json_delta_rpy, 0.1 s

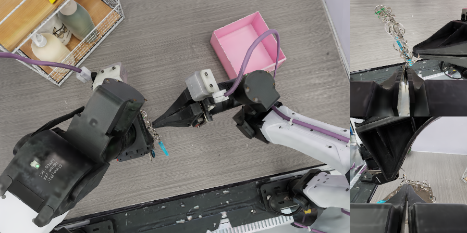R 232 23 237, -14 98 10, 99 14 -1, 3. L 206 55 247, 31 -30 -90, 1 -95 31, 6. Camera 141 5 764, 18 -4 -98, -22 -98 0

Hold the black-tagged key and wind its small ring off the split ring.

{"right": {"rotation": {"roll": 0.2, "pitch": 0.0, "yaw": 0.0}, "grip": 0.00}, "left": {"grip": 0.00}}
